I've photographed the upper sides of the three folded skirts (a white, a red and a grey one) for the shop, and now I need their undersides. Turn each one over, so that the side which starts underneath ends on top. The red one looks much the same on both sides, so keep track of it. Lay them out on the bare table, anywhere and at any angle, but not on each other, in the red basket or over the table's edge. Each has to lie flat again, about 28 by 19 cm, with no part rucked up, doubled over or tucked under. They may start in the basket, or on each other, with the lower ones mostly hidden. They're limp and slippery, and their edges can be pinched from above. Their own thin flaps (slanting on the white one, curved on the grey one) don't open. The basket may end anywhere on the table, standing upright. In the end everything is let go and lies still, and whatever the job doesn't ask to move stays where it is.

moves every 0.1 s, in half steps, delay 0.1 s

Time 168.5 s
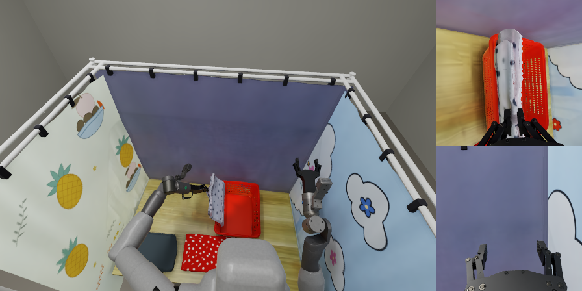C548 R596677392508469595600501492072e594760279 L486766406567567533572431494009e413723312

L448538504498494498491
L446546504500494498491
L438554503498492498491
L460536501498494498492e487490491
L460536499498494500492e490488495
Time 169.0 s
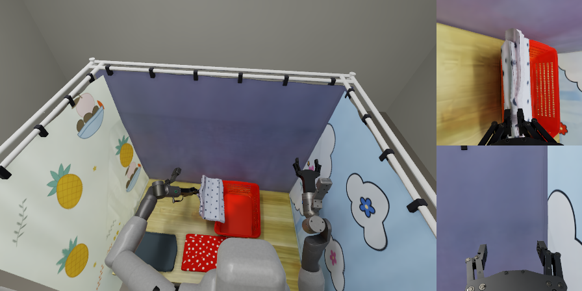C548 R596677392508469595600501492072e594760279 L473776408567565536570429498009e411725308

L450544502498494502492
L438556503498492502492
L460540499
L459540495498496502492
L450544498500494500492
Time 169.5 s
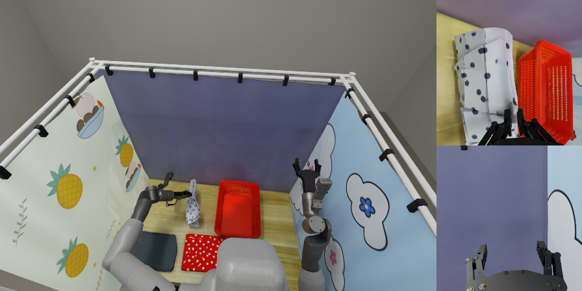C548 R596677392508469595600501492072e594760279 L463785409565565539570429501009e409724307

L442552497498492500492
L441554495496492504492
L441554495496494504492e498496502
L453544494498496504492e500494504
L449544494498496506492
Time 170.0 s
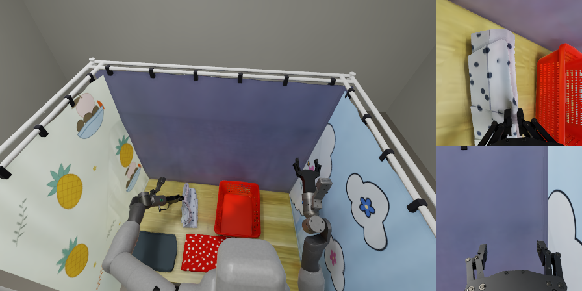C548 R596677392508469595600501492072e594760279 L450796408562566542571430505009e410725307

L445546494
L456538495498496504492
L464532497498498506492
L468532497498500506492
L468530497498498506492
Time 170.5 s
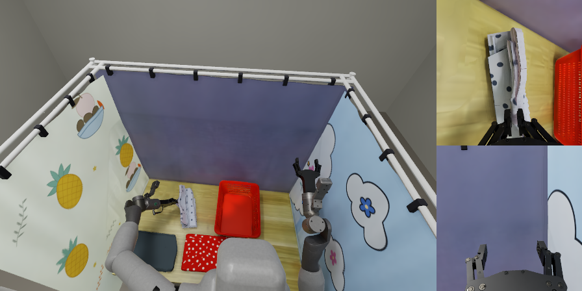C548 R596677392508469595600501492072e594760279 L439805408559568543573432506009e411725309

L476520500
L480518498498500506492
L484518499498500506492
L484518497498500506492
L484518495498500506492
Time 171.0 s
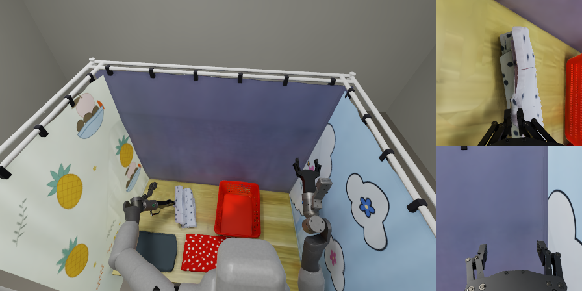C548 R596677392508469595600501492072e594760279 L435809408557570543575435506009e413726311

L484518495498500506492
L483520493496500506492
L483518493496500506492
L485516493496500506492
L487516493
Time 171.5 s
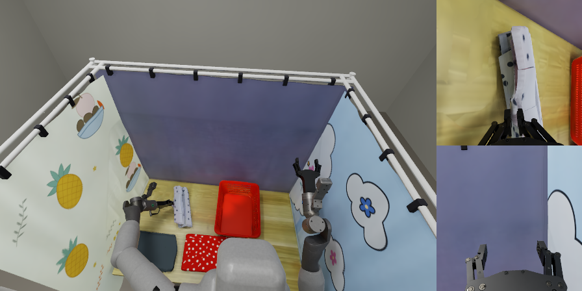C548 R596677392508469595600501492072e594760279 L433810408555571543577436506009e414726312

L489514491
L489514491
L491512491
L491512491
L491510493
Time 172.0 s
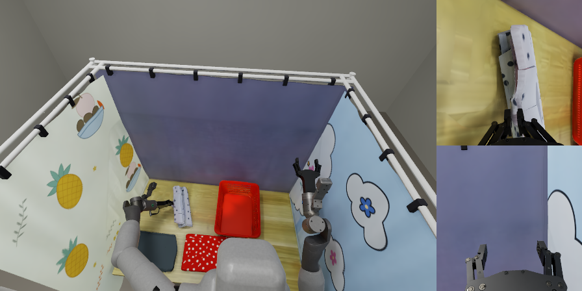C548 R596677392508469595600501492072e594760279 L432811408555572543578437506009e415726313

L494508494
L496506496
hold
hold
hold
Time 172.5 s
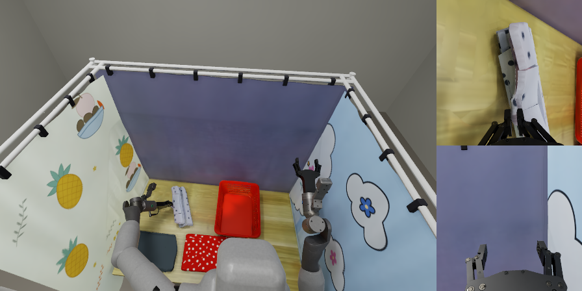C548 R596677392508469595600501492072e594760279 L431812408554573542578438507008e415726312

hold
hold
hold
hold
hold
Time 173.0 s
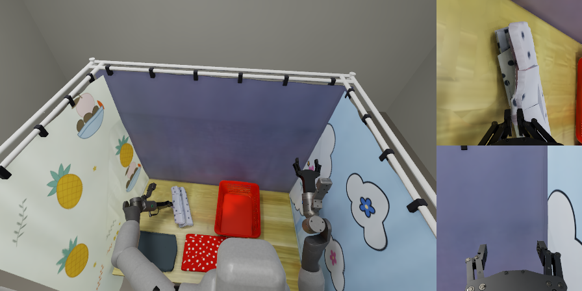C548 R596677392508469595600501492072e594760279 L431812407554573542578438507008e415726312

hold
L504492506
L504492506
L504494506
L504494504
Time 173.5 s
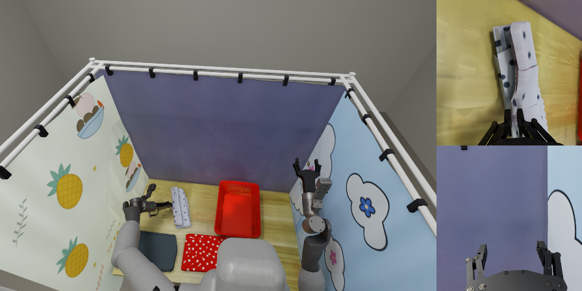C548 R596677392508469595600501492072e594760279 L431813407553574542579439507008e415726312

L502496504
hold
hold
hold
hold
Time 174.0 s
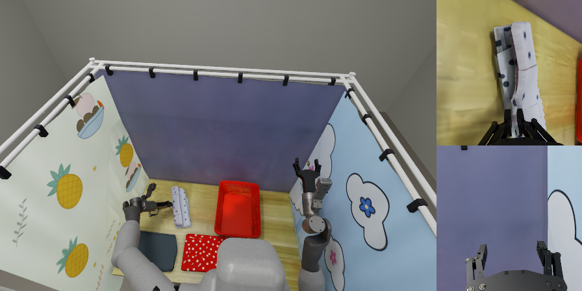C548 R596677392508469595600501492072e594760279 L431812407554573542578438507008e414726312

L498474500502498496492
L494448500501498492492
L472442500500498500492
L460448501499498510492
L448472504500496522492
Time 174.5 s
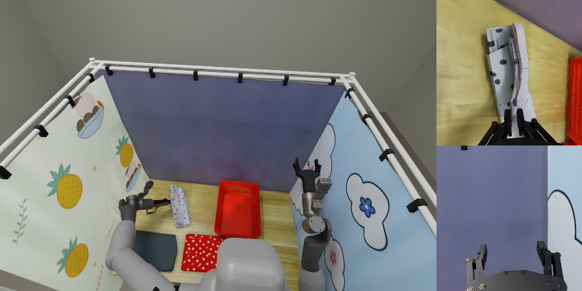C548 R596677392508469595600501492072e594760279 L428804407553573542578438508008e411723310

L440496505498498530492
L444520502496498528492
L450532500498498524492
L470526498499498514492
L476524498497500512492
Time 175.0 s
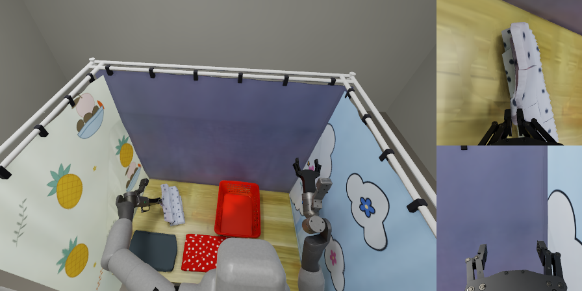C548 R596677392508469595600501492072e594760279 L415805408535583543590457511008e409720309

L470528496497500514492
L472528496497500514492
L477520494497498510492
L481518493497498508492
L479520494497500508492
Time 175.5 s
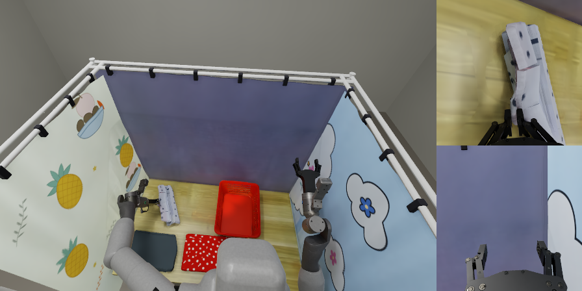C548 R596677392508469595600501492072e594760279 L410810409527586542593465511007e410721311

L479520494497500508494
L488510499498500506500
L490508499
L500500500
L500500500
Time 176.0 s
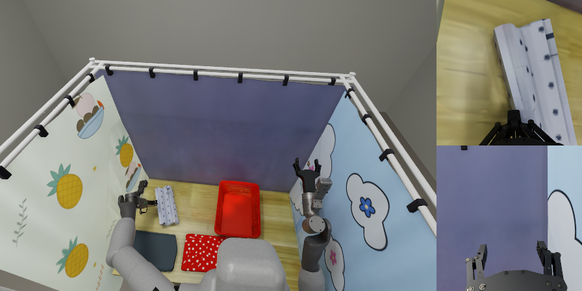C548 R596677392508469595600501492072e594760279 L406813408523589541595470512000e412721312

hold
L496502498
hold
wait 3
L498464500493496511500
L498428500486492523500
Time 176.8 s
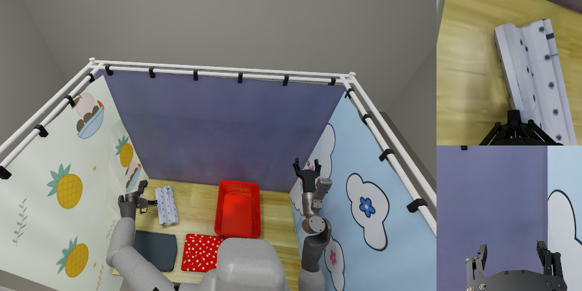C548 R596677392508469595600501492072e594760279 L406812407520590539595472513000e412721312

L529424514488492525500
L556446518486492525500
L576474518486494521500
L576488520489494517500
L563496513491496515500
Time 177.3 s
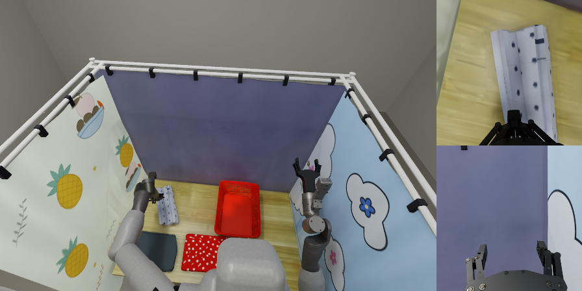C548 R596677392508469595600501492072e594760279 L414800409495596527597498525000e414721315

L537496509496498506500e518492521
L529498508498498504500e514488519
L516498505495498510500
L529500506495498508500
L525500506496498506500
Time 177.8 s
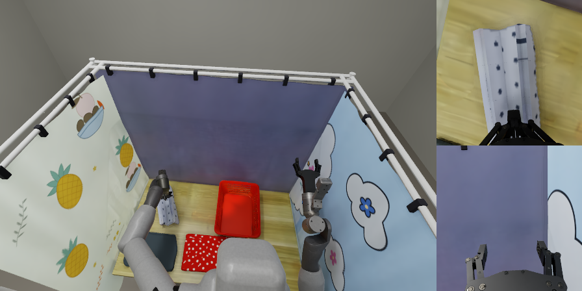C548 R596677392508469595600501492072e594760279 L423800411487597522596507527000e421721322

L518500505496498504500
L514500503
L514500503498498502500e509488513
L512500501496498504500e509486513
L510498503496500506500
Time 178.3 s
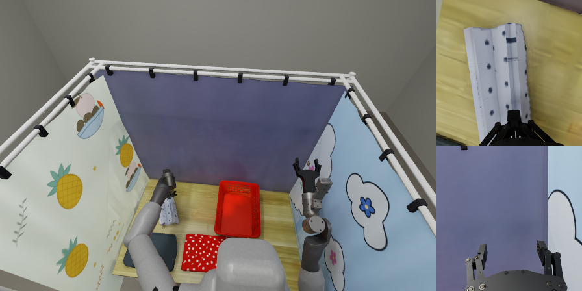C548 R596677392508469595600501492072e594760279 L428800412483597519595511529000e425721325

L510500503
L504500500
hold
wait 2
L502528498
L502552496500498502500
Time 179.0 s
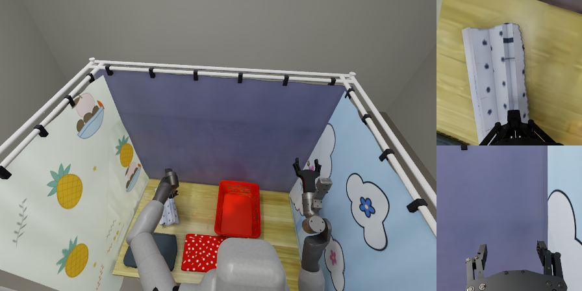C548 R596677392508469595600501492072e594760279 L429800413481597518595513529000e427720327

L503546492
L500538494
L494538496
L493538492
L491528493
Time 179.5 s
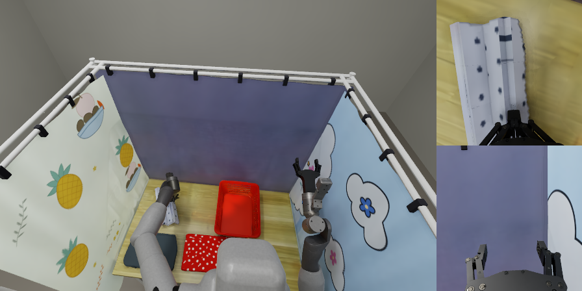C548 R596677392508469595600501492072e594760279 L429811413480596518595514529000e430723327

L492522495
L490520495
L494514496
L494512496
L496516494
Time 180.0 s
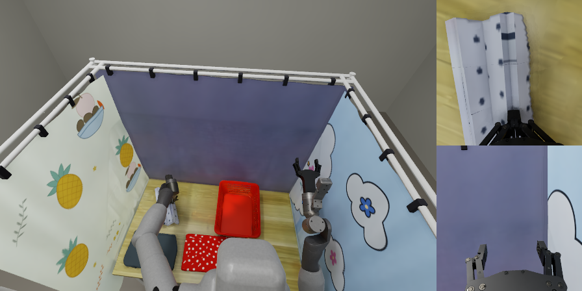C548 R596677392508469595600501492072e594760279 L427815412481596518595513529000e431724327

L496518494
L495520492
L497520490
L499518488e502496504
L499518486e502496504
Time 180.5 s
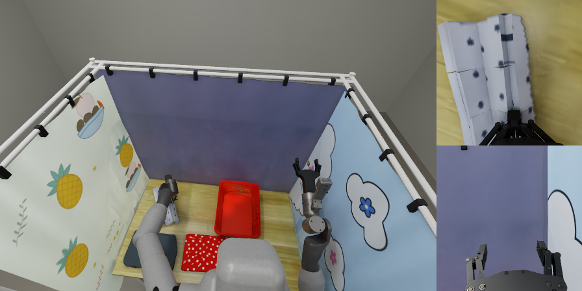C548 R596677392508469595600501492072e594760279 L426815413480596520594513530000e432724328

L499518486
L501518486
L501518486
L501516484
L503516484
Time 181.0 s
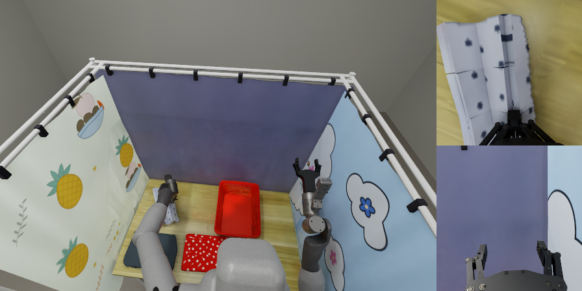C548 R596677392508469595600501492072e594760279 L426815413480596520594513530000e432723328

L503518484
L501518486
L503518486
L503518484
L503516484
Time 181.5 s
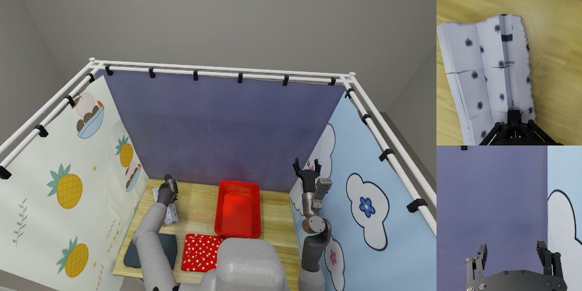C548 R596677392508469595600501492072e594760279 L426815413480596520594513530000e432723328

L503518484
L503518484
L503518486
L501492482493498492500
L500466480493496487500
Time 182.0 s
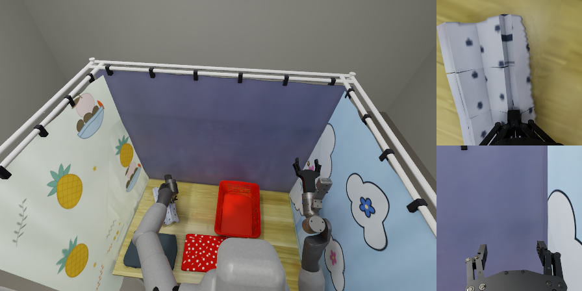C548 R596677392508469595600501492072e594760279 L426815413481596519594513530000e431723328

L476470482501498482500
L453484488508500479500
L450516482503498488500
L469538484
L491540491
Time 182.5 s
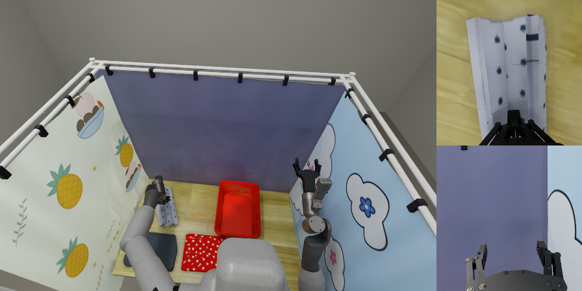C548 R596677392508469595600501492072e594760279 L419813409494598520595500532000e422720323

L493534492
L485518491
L475510486
L465506485
L461506483
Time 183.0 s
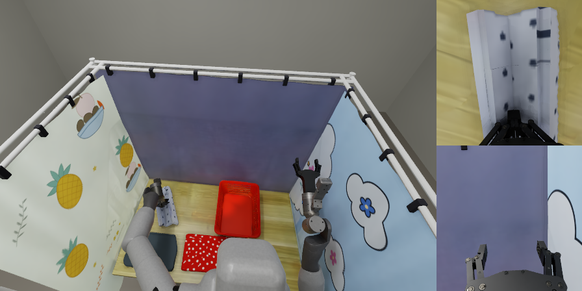C548 R596677392508469595600501492072e594760279 L416818408495598520595499532000e423722323

L479488488
L498470494
L539446513
L566430527
L570448529
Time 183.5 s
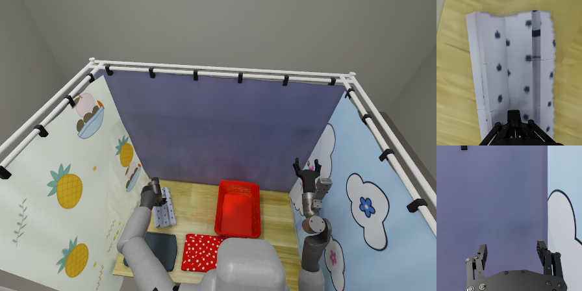C548 R596677392508469595600501492072e594760279 L416810407493598518594501533000e420720322

L556474522
L541488515
L533490513e509488513
L527492510e507488509
L517496507
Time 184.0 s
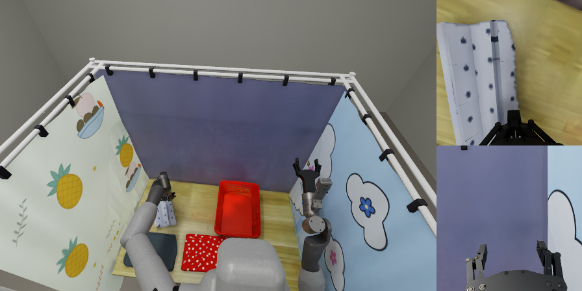C548 R596677392508469595600501492072e594760279 L428805411494598519595500532000e423718325

L519498507
L516500505
L512500505
L512500503
L514500505
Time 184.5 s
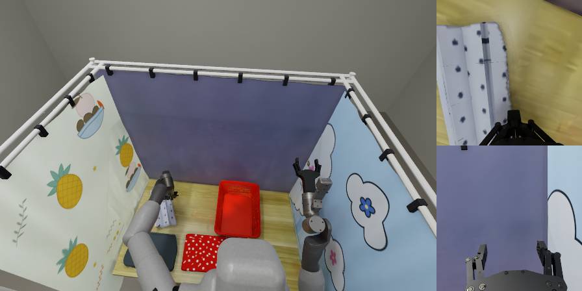C548 R596677392508469595600501492072e594760279 L432804413494598519595500532000e425718326

L510500503
L506500502
hold
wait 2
L479516492502502502500
L455532484504504502500
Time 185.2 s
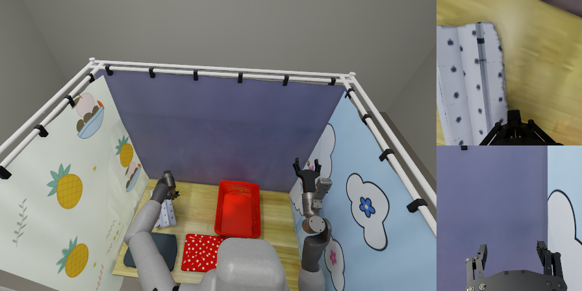C548 R596677392508469595600501492072e594760279 L433804413494598520595500531000e425718326

L438544471502504502500
L454532478
L477536488
L490544495
L489542491
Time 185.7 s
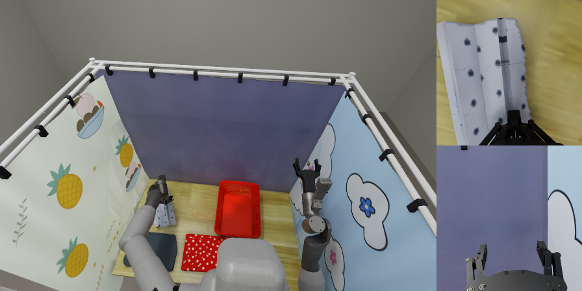C548 R596677392508469595600501492072e594760279 L423813410494597522596499529000e421719323

L487528491
L485518493
L487516493
L496500496
L502486498
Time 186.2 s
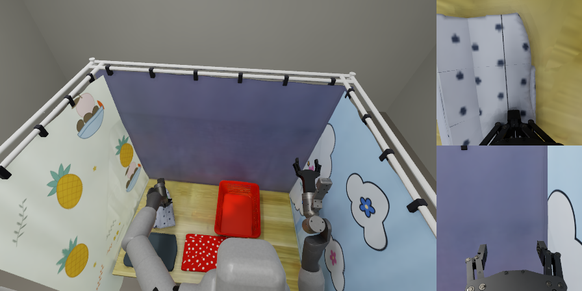C548 R596677392508469595600501492072e594760279 L421818409494597521596500529000e423721323

L514460503
L525442508
L539446515
L545458516
L531478512
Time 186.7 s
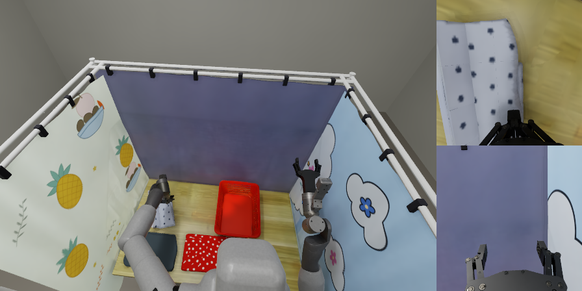C548 R596677392508469595600501492072e594760279 L426808410493598521595500530000e421719323

L513492507
hold
hold
L490508497502502500527
L481516491502504500527
L487528491500504502520
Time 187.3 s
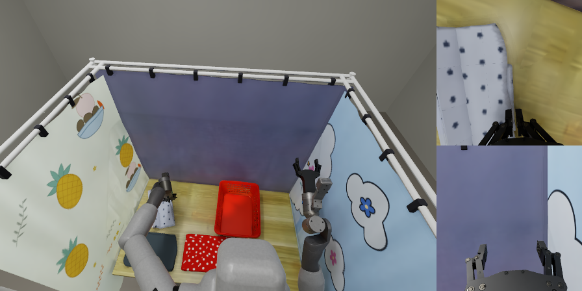C548 R596677392508469595600501492072e594760279 L429807411494597523596499528014e421718323

L504534496498502502505
L508524499
L502522498
L498524498
L500526496
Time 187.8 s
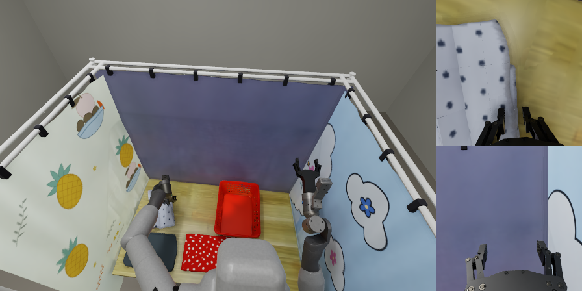C548 R596677392508469595600501492072e594760279 L428813411494597522596500527026e423720324

L500520498
L498518498
L500516498
L500516496
L500516496
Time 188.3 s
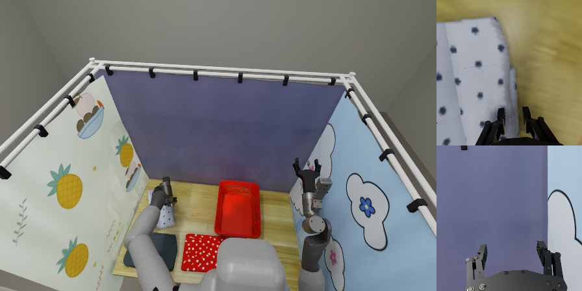C548 R596677392508469595600501492072e594760279 L428817411494597522596500527026e425722325

L498516496
L498510498
L498506496
L500504496
L500504496
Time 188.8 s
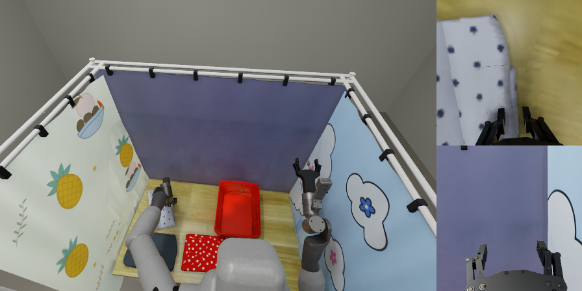C548 R596677392508469595600501492072e594760279 L428819411494597522596500527026e426722325

L500504496
L500504496
L500504498
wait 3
L498500498500500500473
L500500500500500500473
L500500500500500500485
L500498502500500500491
L500498502500500500491
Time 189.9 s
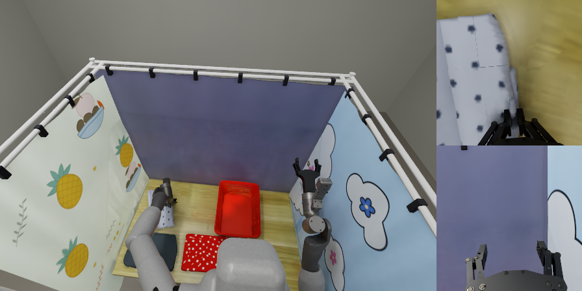C548 R596677392508469595600501492072e594760279 L428819410494597522596500527010e426723325

L500498502500500500491
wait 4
L510494503
L521486506
L545488512
L564492519
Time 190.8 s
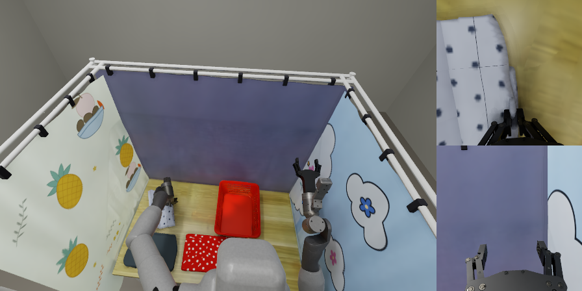C548 R596677392508469595600501492072e594760279 L430818411493597521596501528010e427722326

L570496519
L555498516
L541500513
L529500510
L525500508
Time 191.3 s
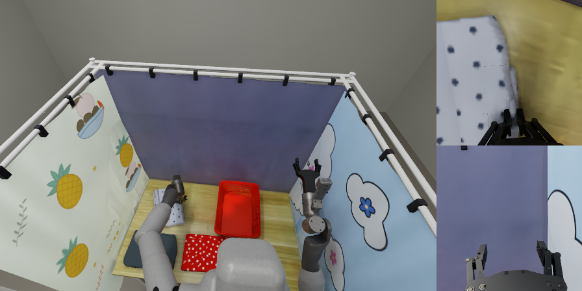C548 R596677392508469595600501492072e594760279 L444817415493597522596501527010e434724329

L521502506
L521502506
L514500505
L512500505
L512500505
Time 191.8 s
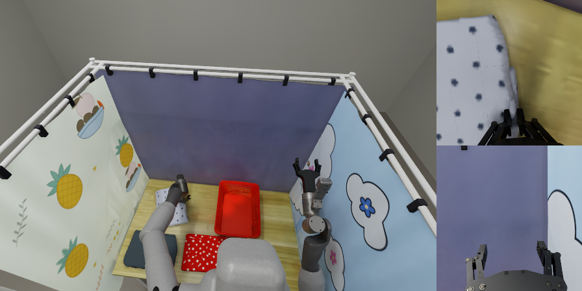C548 R596677392508469595600501492072e594760279 L449818416493597522596501527010e438724331

L514500505
L514500503
L508500501
hold
hold
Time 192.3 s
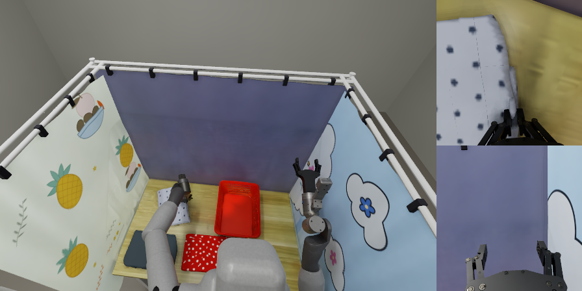C548 R596677392508469595600501492072e594760279 L451818417493597522596501527010e440724332

hold
hold
L500498500502500498521
L500498500502500500521
L498482498500500500517
L502464498
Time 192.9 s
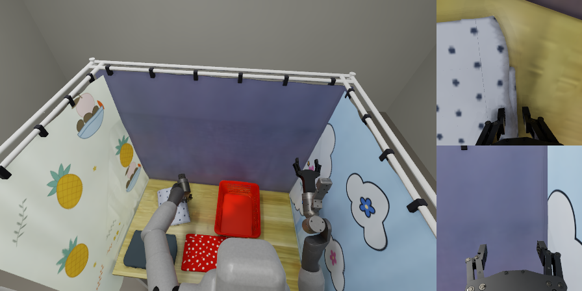C548 R596677392508469595600501492072e594760279 L451817417494597522596500527027e438724331

L502432502
L504412502
L516400501510504495500
L526400496513508491500
L533402489513510491500
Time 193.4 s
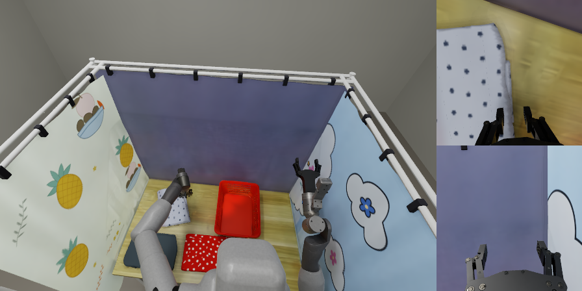C548 R596677392508469595600501492072e594760279 L454799416496597524597497526030e429719328

L535402487515510491500e453492470
L537400487517510491500e460494471
L537404485515510489500
L521444490509506493500
L504478498
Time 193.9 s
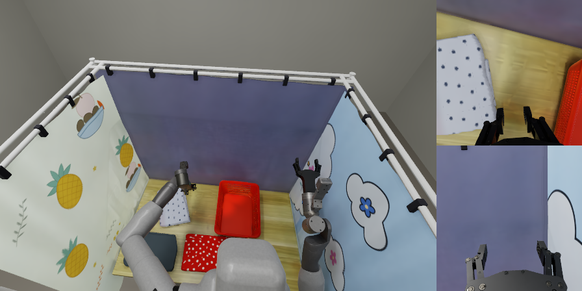C548 R596677392508469595600501492072e594760279 L463776413507593536598486517030e419716322

hold
hold
hold
hold
hold
hold
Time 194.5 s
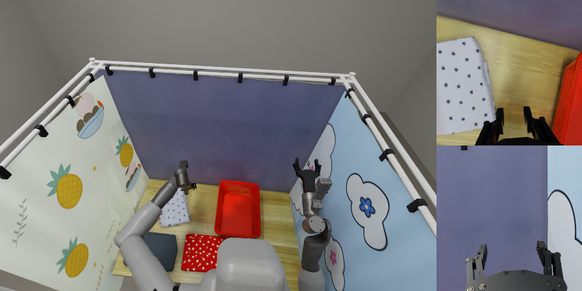C548 R596677392508469595600501492072e594760279 L463774413507593537598486517030e418716322

hold
hold
hold
hold
hold
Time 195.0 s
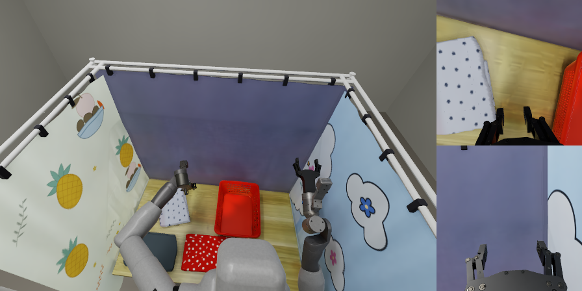C548 R596677392508469595600501492072e594760279 L463774412507593537598486517030e418716322

hold
hold
hold
hold
hold
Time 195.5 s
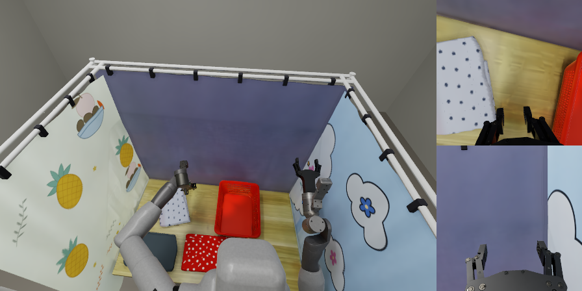C548 R596677392508469595600501492072e594760279 L463774412507593537598486517030e418716322

hold
